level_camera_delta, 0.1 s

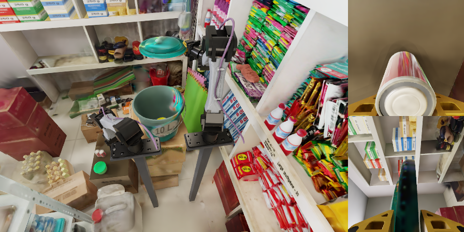R 62 452 920, -62 2 78, -4 100 -5, 21. L -402 1114 602, -4 99 17, 94 -2 34, 33. Camera 638, 0 76 65, 100 0 0

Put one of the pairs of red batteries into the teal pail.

R500500500500500500479 L497496501500500501467
